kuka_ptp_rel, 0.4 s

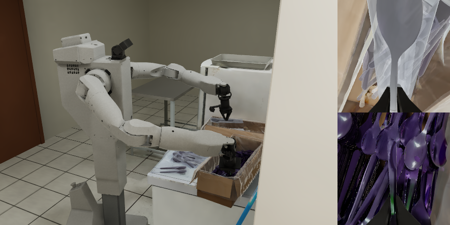R joints -67 -42 74 55 -13 -9 70, 762 -298 112, 11 42 -90, 99 -10 8, 6. L joints 82 42 -90 -73 -21 -41 76, 734 261 188, 12 8 -99, -28 96 4, 8. Torso joints -168. Base. Head 6 55. Camera 688 -1645 917, -17 92 -34, 98 18 0

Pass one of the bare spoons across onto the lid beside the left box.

R: GRIP(0.0)
L: PTP_REL {A1 -0.46, A2 0.77, A3 0.50, A4 5.15, A5 -2.13, A6 -2.75, A7 -3.85}
L: GRIP(0.6)
